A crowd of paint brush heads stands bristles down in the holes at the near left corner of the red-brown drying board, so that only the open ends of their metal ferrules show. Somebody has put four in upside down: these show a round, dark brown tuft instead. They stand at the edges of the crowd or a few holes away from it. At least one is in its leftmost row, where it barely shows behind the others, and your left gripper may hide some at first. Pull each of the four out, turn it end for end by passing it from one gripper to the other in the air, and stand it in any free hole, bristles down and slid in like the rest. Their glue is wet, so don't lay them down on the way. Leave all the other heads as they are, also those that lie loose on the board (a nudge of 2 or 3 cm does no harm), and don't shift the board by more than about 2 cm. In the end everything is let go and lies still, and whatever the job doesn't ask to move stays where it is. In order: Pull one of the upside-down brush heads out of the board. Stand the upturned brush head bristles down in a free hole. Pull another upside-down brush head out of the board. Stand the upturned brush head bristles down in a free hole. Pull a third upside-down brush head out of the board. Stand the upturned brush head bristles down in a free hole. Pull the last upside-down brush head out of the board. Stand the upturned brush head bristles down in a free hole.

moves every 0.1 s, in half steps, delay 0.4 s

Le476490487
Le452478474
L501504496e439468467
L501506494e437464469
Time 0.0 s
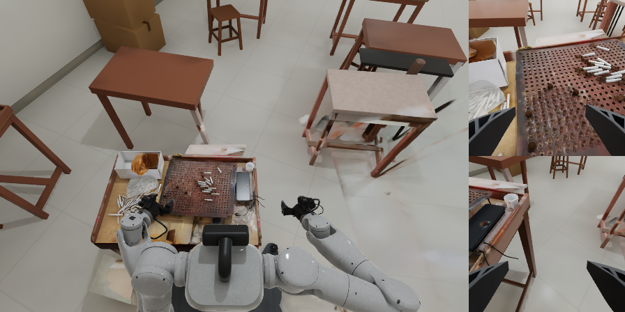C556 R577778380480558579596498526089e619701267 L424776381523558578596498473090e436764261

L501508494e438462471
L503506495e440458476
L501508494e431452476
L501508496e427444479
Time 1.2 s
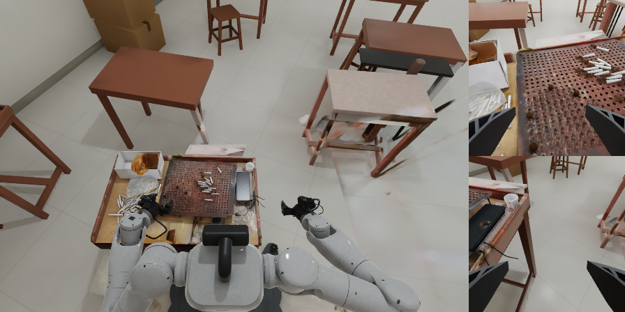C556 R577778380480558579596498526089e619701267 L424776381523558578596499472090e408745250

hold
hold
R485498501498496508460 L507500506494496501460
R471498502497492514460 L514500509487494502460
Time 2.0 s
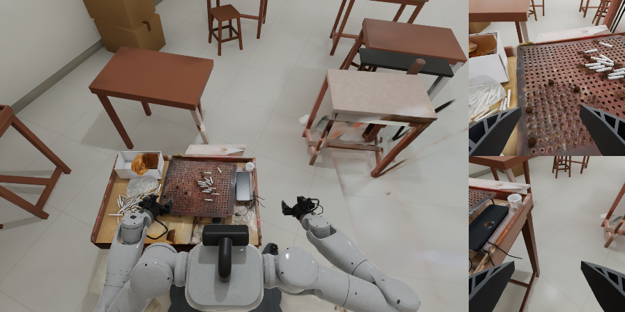C556 R574778380475558577596503529056e620701268 L425777381521563575597497476057e404744254

R438496506497490516500 L534518523485494503495
R427492508496488518500 L542520527483496505500e453484591
R427494508496488518500 L539518528485496505500e467492593
R425494507496488520500 L534520531485494505500
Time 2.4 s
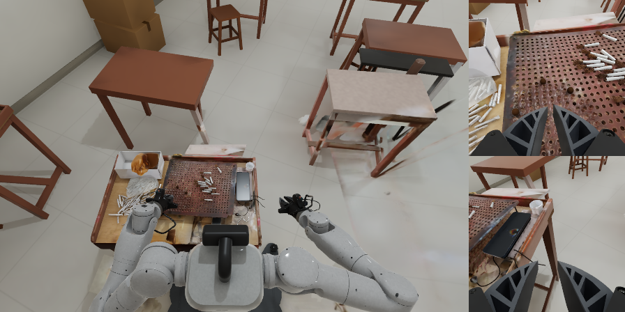C556 R563777381461556573592516536022e621702274 L431780385516572568598496481013e400747267

R431496507494488517500 L535520529485496503500
R458498504496492509500 L528506524492498500500e494496560
R465498503498492510500 L518506520492496500500e491488553
R465498503498492512500 L509512516489496504500
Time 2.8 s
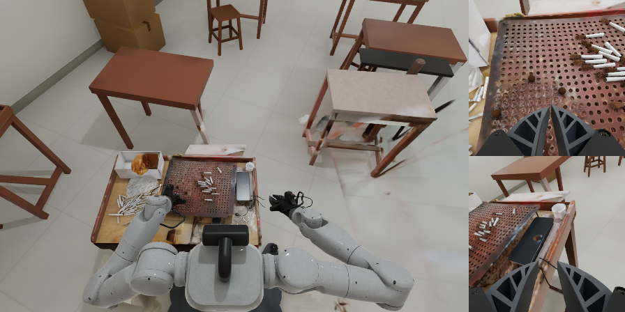C556 R550775383450552569586528542022e622703281 L438785388511580559599497486012e394746280

R465498503498492512500 L513512517491496502500
R473500503498494510500 L513508515492496500500e495486546
R477502502498496508500 L512508513492498500500e485474544
R485502501 L498502512
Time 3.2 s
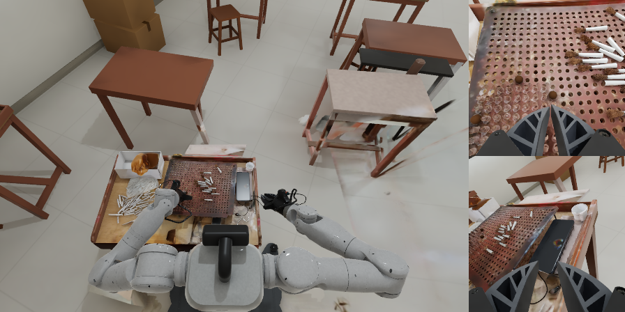C556 R540774384441549564581537546022e622704288 L442789392508585552599497489012e394747292

R488502500497496504500 L500502508497498504500
R490502500499496506500 L501506506495496503500e487478526
R489500502499496506500 L503504507496498499500e482468529
R490502500 L494502507496500501500
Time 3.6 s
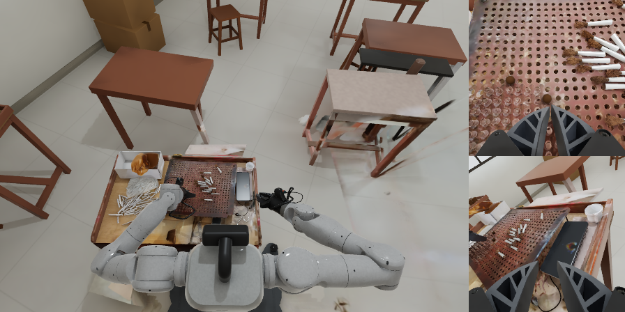C556 R534774384435545562576542549022e622704293 L445791394507588547600497491012e394745301

R490502500499496504500 L497504505495498503500
R490500500499496506500 L501504506495498503500e493480525
R494502501 L505502505e485470524
L494498507
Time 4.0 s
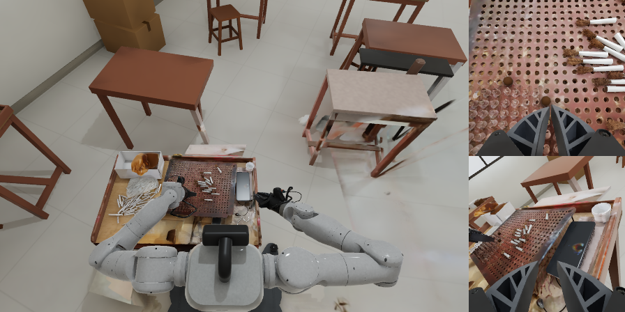C556 R532774384432543559573545551022e622704295 L445792395506590544600497493012e392742305

L497498504
hold
hold
L498504502
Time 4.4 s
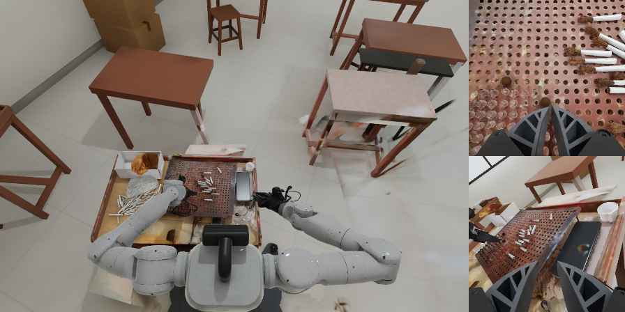C556 R531773384430542558571547552022e622704297 L446793395504591542600498493012e391739308

L498510502498498500500
L499514504
L501516506e494482511
L501510506e487476512
L492504509
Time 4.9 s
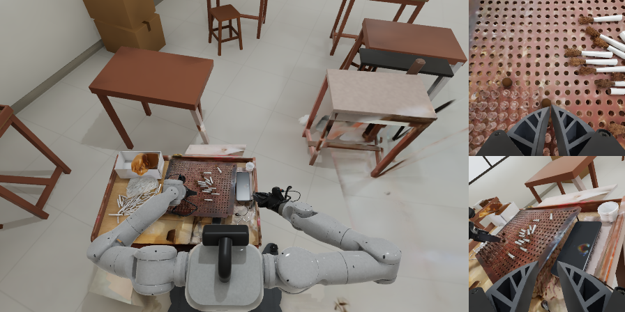C556 R531774384430542558571548552022e622704297 L445794395504591542600498494012e391738309

L496506509
L498510508
L501506504
L499504504e493486507
